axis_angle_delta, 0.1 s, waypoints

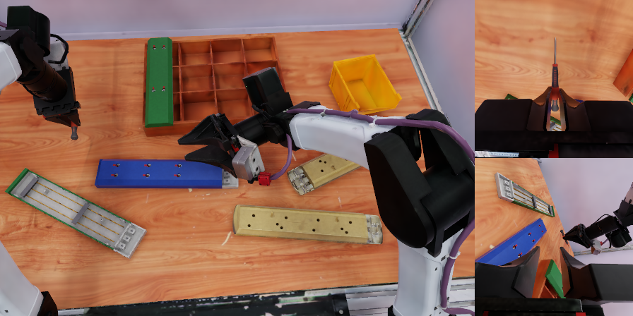R 319 78 131, -43 90 -11, 36 28 89, 35. L 426 343 75, 30 7 -95, 23 -97 0, 14. Camera 7 -1 697, 46 -2 -89, -1 -100 2

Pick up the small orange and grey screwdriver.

right position: 0.0 0.0 0.0; rotation: 0.51 -0.32 -0.80 0.1; gripper: 3.6
left position: -3.6 -2.7 2.9; rotation: -0.28 0.25 -0.93 4.4; gripper: 0.0
